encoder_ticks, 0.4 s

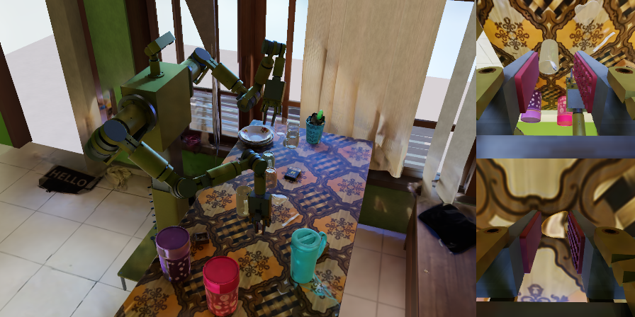R joints -44 98 -147 59 32 -91 -40, 544 -179 41, 3 1 -100, -100 -3 -3, 24. L joints -145 -94 103 -103 -59 134 -152, 452 217 357, -1 -50 -86, 100 -1 0, 31. Camera 909 -1476 1345, -28 78 -56, 94 34 0
1549,3162,375,2715,2417,1013,1588,24,393,982,3219,874,1373,3570,317,31

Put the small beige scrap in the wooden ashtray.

1514,3129,436,2798,2284,1103,1902,20,393,982,3219,874,1373,3570,317,32
